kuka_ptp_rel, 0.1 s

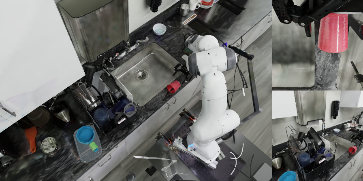R joints -21 36 -29 -113 46 92 13, 385 -222 95, 2 80 -60, -100 3 0, 88. Camera 46 510 1354, 34 -32 -89, -68 -73 0

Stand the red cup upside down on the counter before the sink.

PTP_REL {A1 -0.02, A2 -0.05, A3 0.03, A4 -0.06, A5 -0.03, A6 0.03, A7 0.01}
